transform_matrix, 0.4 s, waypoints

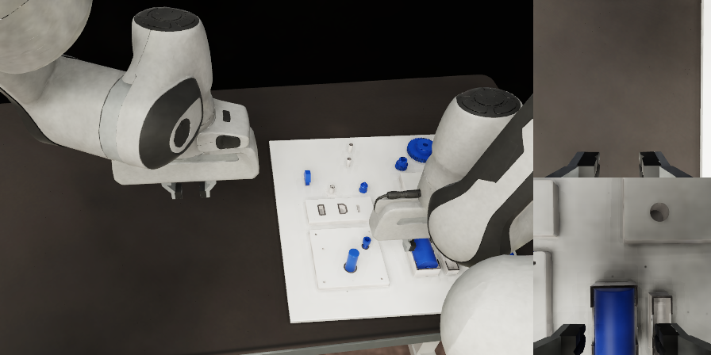R 324 -304 49, -1 -1 -100, -7 -100 1, 49. L 408 57 129, 0 0 -100, -6 -100 0, 27. Camera -98 27 708, 66 -11 -74, -14 -99 2
right matrix: 0.998 -0.066 -0.008 0.324 -0.066 -0.998 -0.013 -0.304 -0.007 0.014 -1.000 0.049; gripper: 0.049
left matrix: 0.998 -0.057 -0.003 0.408 -0.057 -0.998 -0.001 0.057 -0.002 0.002 -1.000 0.129; gripper: 0.027

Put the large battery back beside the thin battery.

right matrix: 0.998 -0.056 -0.002 0.322 -0.056 -0.998 -0.001 -0.300 -0.002 0.002 -1.000 0.039; gripper: 0.050
left matrix: 0.999 -0.051 0.000 0.408 -0.051 -0.999 -0.002 0.057 0.000 0.002 -1.000 0.129; gripper: 0.028
